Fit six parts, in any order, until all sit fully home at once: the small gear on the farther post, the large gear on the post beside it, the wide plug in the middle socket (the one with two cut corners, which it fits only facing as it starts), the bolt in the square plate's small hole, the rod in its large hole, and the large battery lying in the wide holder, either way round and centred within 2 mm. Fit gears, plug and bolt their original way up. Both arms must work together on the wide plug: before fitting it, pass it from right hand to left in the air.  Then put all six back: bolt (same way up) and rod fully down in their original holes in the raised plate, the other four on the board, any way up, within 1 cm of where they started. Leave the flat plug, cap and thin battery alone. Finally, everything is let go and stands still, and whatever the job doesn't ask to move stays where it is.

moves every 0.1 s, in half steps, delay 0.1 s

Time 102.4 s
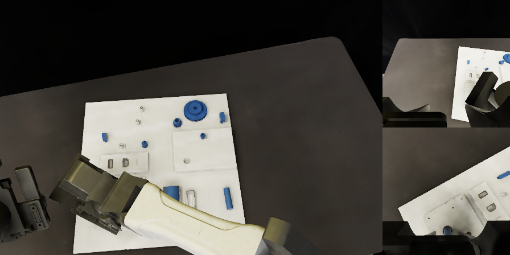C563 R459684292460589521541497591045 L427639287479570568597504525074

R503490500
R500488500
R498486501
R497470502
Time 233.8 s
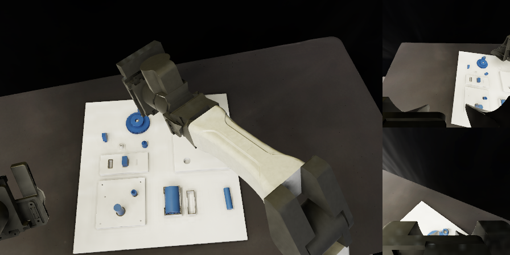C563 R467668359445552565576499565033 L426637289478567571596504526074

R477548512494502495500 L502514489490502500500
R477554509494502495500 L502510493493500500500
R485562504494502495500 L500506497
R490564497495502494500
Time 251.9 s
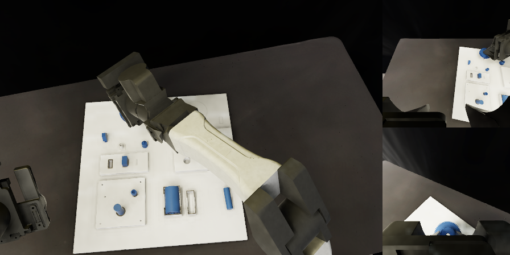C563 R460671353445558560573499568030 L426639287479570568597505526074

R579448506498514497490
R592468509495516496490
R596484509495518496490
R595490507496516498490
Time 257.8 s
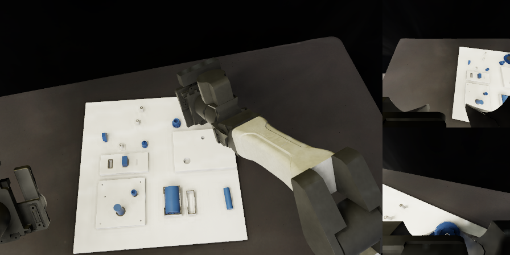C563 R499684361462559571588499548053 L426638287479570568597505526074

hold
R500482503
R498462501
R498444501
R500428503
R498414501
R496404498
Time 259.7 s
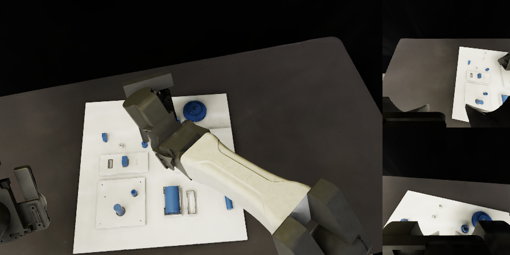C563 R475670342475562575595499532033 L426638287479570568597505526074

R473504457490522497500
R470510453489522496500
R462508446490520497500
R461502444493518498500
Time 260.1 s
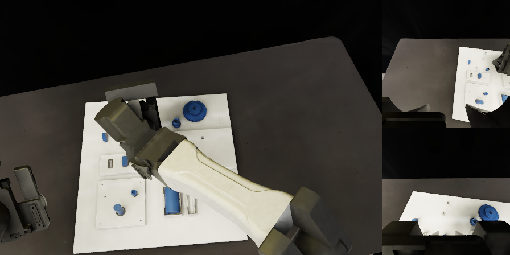C563 R468670337482563575597500523033 L426638287479570568597505526074

R468500449493518498500
R475500459493518498500
R482502466493520498500
R485506466493518498500
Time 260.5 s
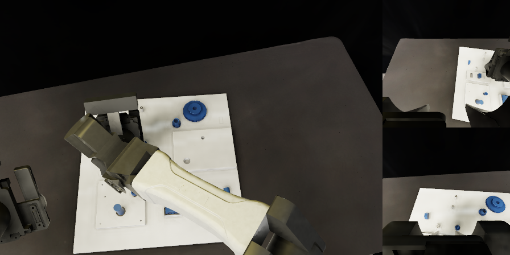C563 R461670331487564575599501516033 L426638287479570568597505526074

R487508465493514498500
R487522465495510496500
R488534467495506496500
R492542476498504497500
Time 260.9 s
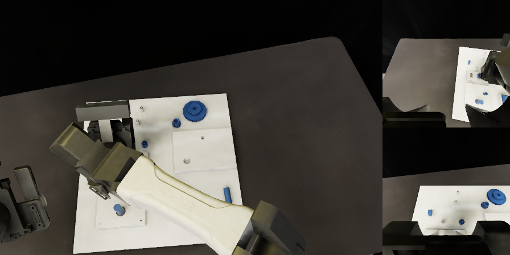C563 R458672327492566575599500510033 L426638287479570568597505526074

R495542484
R500540490
R497534492
R494530495
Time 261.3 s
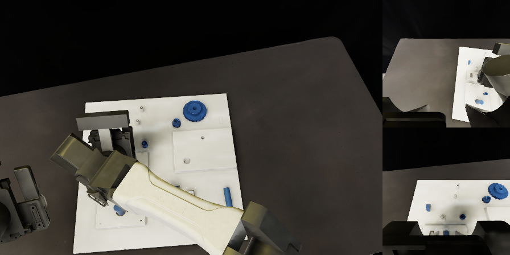C563 R458678326495567574600498509033 L426638287479570568597505526074

R492526496
R491524494
R491524494
R492526493
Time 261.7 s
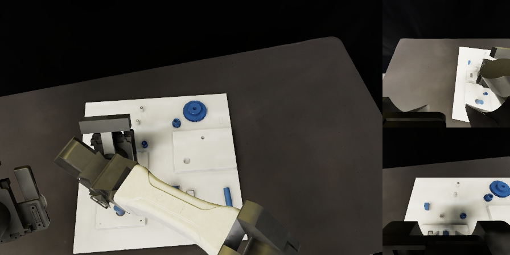C563 R458681326495566575600498509033 L426638287479570568597505526074

R492526493
R492520493
R492514493
R492510493
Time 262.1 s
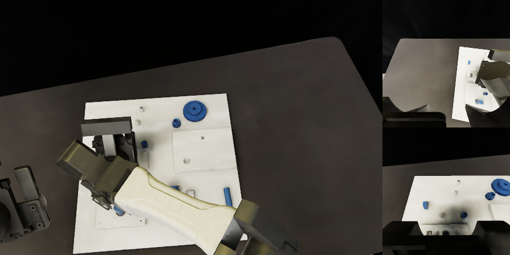C563 R458684326495566575600498509033 L426638287479570568597505526074

R492508493
R494508492
R494508492
R495508494
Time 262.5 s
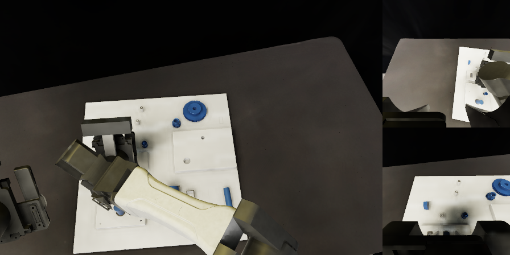C563 R458684326494566575600499509033 L426638287479570568597505526074

R495506494
R498504497
hold
hold
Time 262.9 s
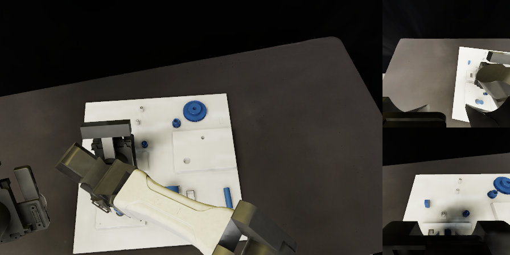C563 R457685325494566575600499509033 L426638287479570568597505526074

hold
hold
R501500502500500500468
R501500502500500500467
R501500502500500500481
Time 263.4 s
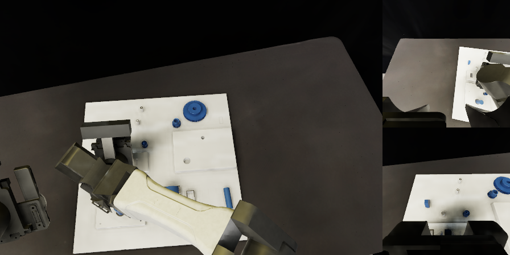C563 R457685325494566575600499509015 L426638287479570568597505526074

R503500500499500498491
R503500500499500498491
R503500500497500500491
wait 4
R500496500
R500490500
R499484498
R497478500
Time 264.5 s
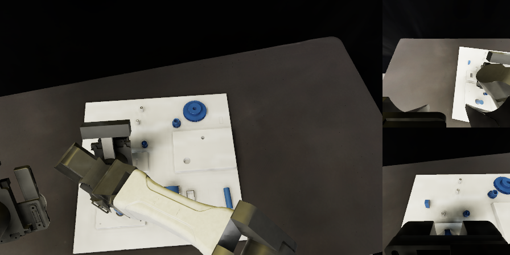C563 R457684325494566575600499509010 L426638287479570568597505526074

R497472500
R497466500
R497452500
R497436500
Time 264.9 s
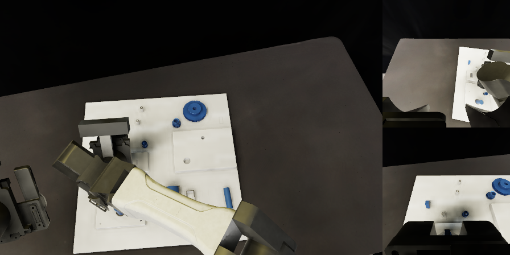C563 R457682325495567574600498509010 L426638287479570568597505526074

R496422501
R497418500
R512430503
R528446507
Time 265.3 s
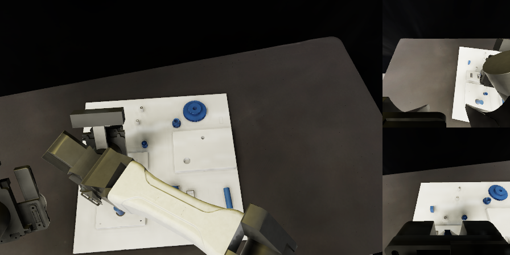C563 R456673325494566575600500509010 L426638287479570568597505526074

R542464509
R546460516
R549456516501496502491
R544442519505494506491
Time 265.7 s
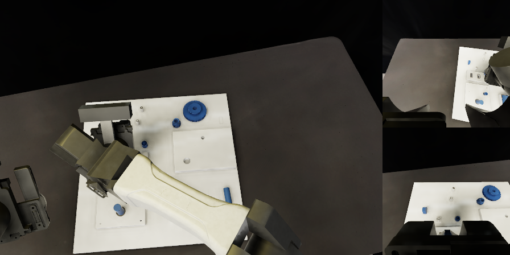C563 R462675327498569573600495507010 L426638287479570568597505526074

R542432526508492511491
R538428534510492517491
R541430539510492517491
R544436542512490516491
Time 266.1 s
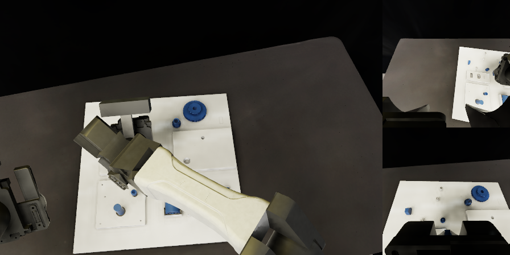C563 R472675330500570571599492507010 L426638287479570568597505526074

R544440542512490516491
R543442541512490516491
R548440544514490515491
R552438546514488515491
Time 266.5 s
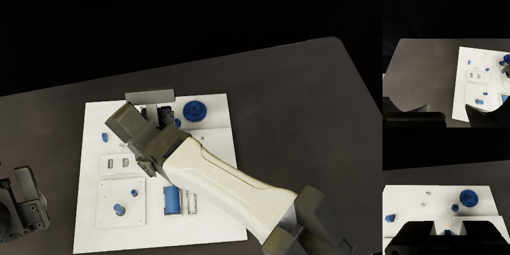C563 R483675335500571571600493507010 L426638287479570568597505526074

R544438542514488515491
R546438546514488515491
R548440544515488514491
R555442544514488512491
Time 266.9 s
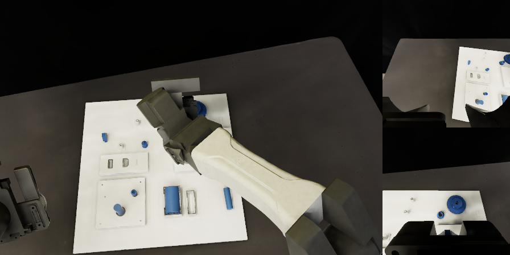C563 R495675342498571570600495508010 L426638287479570568597505526074

R538442534513488510491
R537442537516488511491
R543444538516488511491
R551446539514488509491
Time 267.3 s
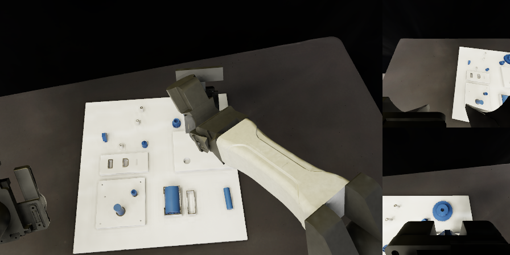C563 R504675347498571570600495508010 L426638287479570568597505526074

R557450543514488509491
R559452546517488510491
R539468533516488508491
R518480524516488508491
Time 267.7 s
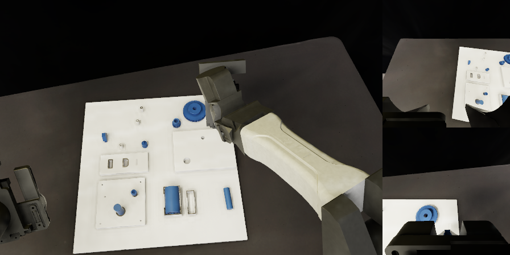C563 R518677353497571570600496508010 L426638287479570568597505526074

R497486517516488508491
R484490512516488508491
R482490513516490508491
R485486514515492506491
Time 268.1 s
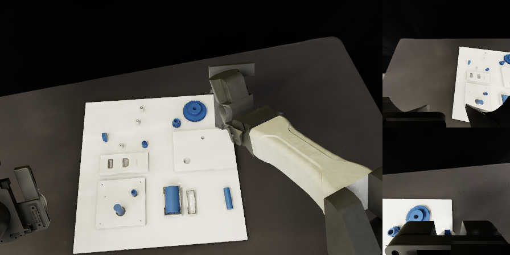C563 R519681353495570571599497510010 L426638287479570568597505526074

R487488512514494505491
R488494511511494504491
R489500508510494503491
R490504507507494502491
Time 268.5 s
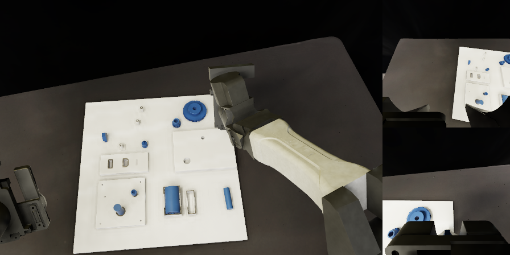C563 R519681354494568573599498510010 L426638287479570568597505526074

R492508506507494502491
R492512503507494502491
R492506503506494501491
R491500504506494501491
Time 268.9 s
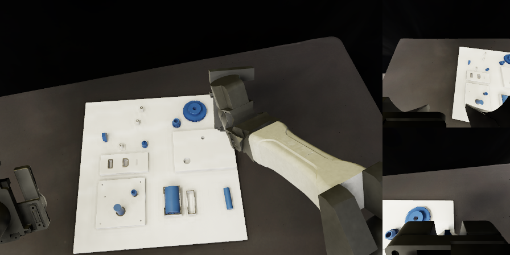C563 R519684354494568573599498510010 L426638287479570568597505526074

R490492507507494502491
R490492507507494502491
R492492506507494502491
R491492504506494501491
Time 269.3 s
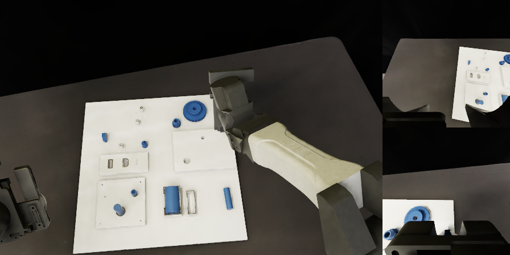C563 R518684355493568573599498511010 L426638287479570568597505526074

R492494503504496502491
R494494502
R496494501
R499496498
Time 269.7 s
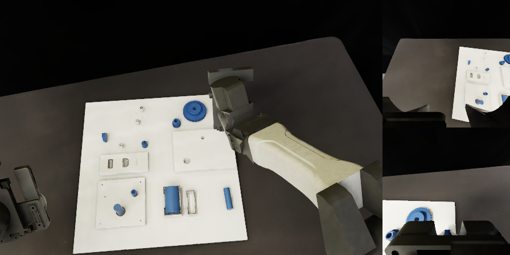C563 R518684355492566574599499512010 L426638287479570568597505526074

R499496498
R499496498
R500494500
R500494500
R500494500
R500494500
R500496500
R500496500
R500496500
R500496500
R500496500
R500496500
R500496500
R500496500
R500496500
hold
R500500500
R500500500500500500524
R500500500500500500524
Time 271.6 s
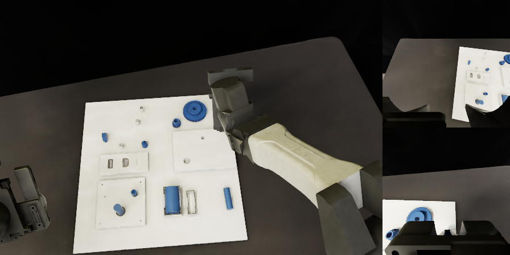C563 R518684355491566574599499513010 L426638287479570568597505526074

R500500500500500500522
R500500500
hold
hold
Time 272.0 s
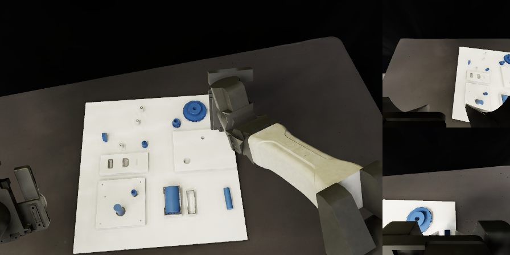C563 R518684355491566574599499513033 L426638287479570568597505526074

hold
R500482500
R500464500
R500446500
R498430501
R490422500
R485428494
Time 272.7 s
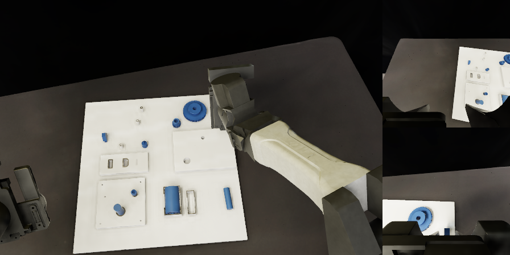C563 R518678355491566574599499513033 L426638287479570568597505526074

R469450475499490498500
R459468461495480496500
R445480446491474494500
R438484439490468493500
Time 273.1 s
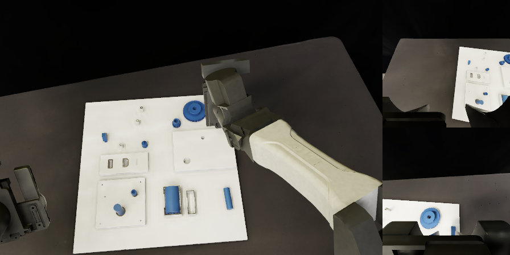C563 R513673351488567574598499518033 L426638287479570568597505526074

R442486441491468492500
R440486440492468493500
R440486440492468493500
R441486437492468493500
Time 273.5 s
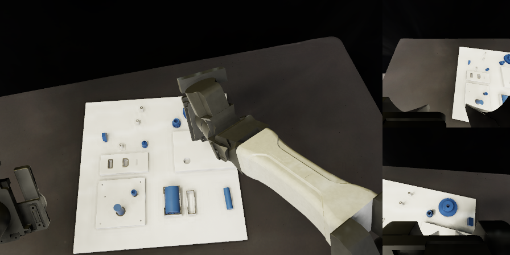C563 R503673342478570568594497533033 L426638287479570568597505526074

R437488435490466493500
R436488433490466493500
R436484438492466493500
R435484439494466495500
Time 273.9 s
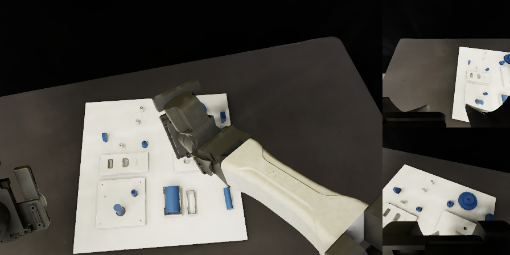C563 R493673331470574560587496549033 L426638287479570568597505526074

R435486439492466493500
R436488440491466494500
R435490439490466493500
R436502438488466491500
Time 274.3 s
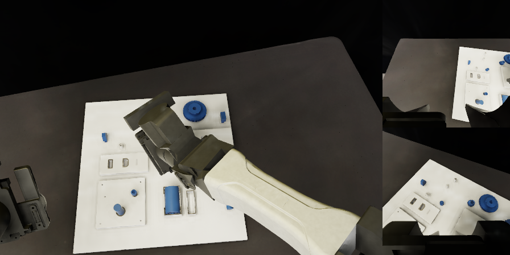C563 R482670321461576552577497563033 L426638287479570568597505526074

R438514436488466487500
R438530434486464485500
R443540433484460482500
R462540449485468484500
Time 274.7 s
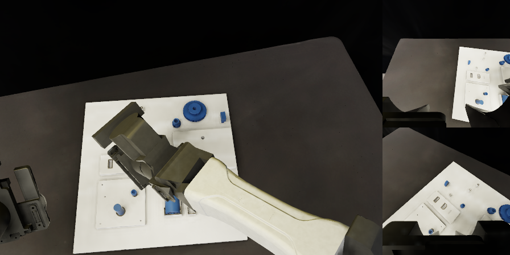C563 R471668311453577543565498576033 L426638287479570568597505526074

R471544461488478487500
R477550469492488489500
R483544480493494490500
R488552487494496492500
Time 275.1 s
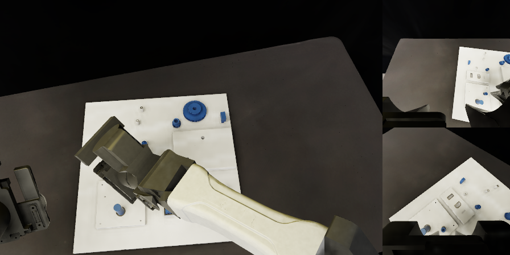C563 R466671304451580534556499583033 L426638287479570568597505526074

R494554495495498494500
R497556502496500495500
R497558502496500495500
R498560501496500495500
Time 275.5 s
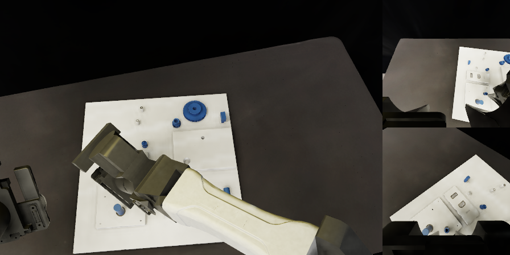C563 R465674303452581533555499583033 L426638287479570568597505526074

R497558502
R497554502
R495552504
R495552504
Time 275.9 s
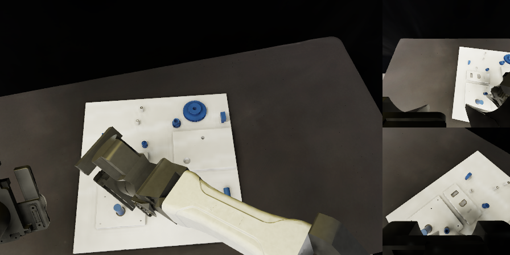C563 R465677303452581533555499583033 L426638287479570568597505526074

R497552502
R497548502
R498544501496500495500
R498540501
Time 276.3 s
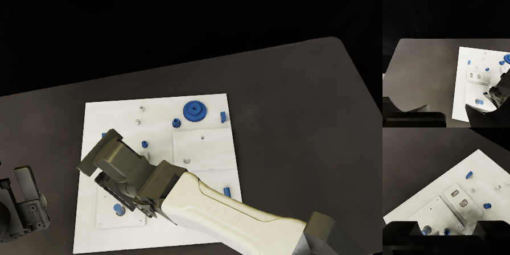C563 R465679303452581533555499583033 L426638287479570568597505526074

R498538501
R498538501
R500538500496500495500
R502534499
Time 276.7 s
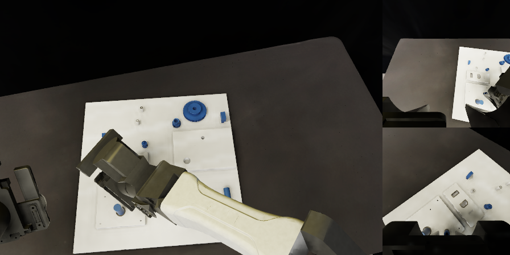C563 R465681303453582533555499583033 L426638287479570568597505526074

R502520499
R498504501
R497496502
R497496502
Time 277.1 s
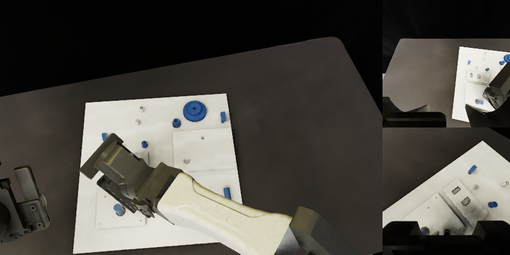C563 R465684303454583532555499583033 L426638287479570568597505526074

R498496501
hold
hold
R500498500500500500467
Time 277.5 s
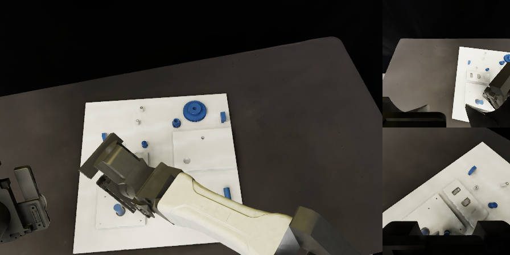C563 R465684303454583532555499583033 L426638287479570568597505526074

R500500500500500500467
R500498500500500500482
R501498502500500500491
R501498502500500500491
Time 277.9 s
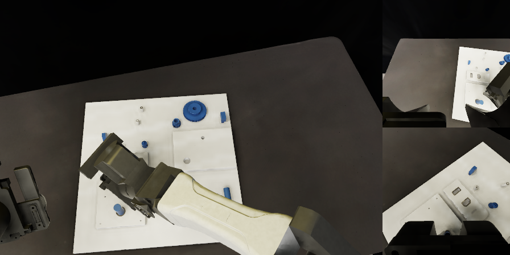C563 R465684303454583531555499583010 L426638287479570568597505526074

R501498502500500500491
R501494502
R501488502501500502491
R501482502
R501476502502500503491
R501466502
R503456500504500505491
R501434502
R501412502502500503491
R501392502
R501382502501500502491
R521394512501504502491
R543412521499506498491
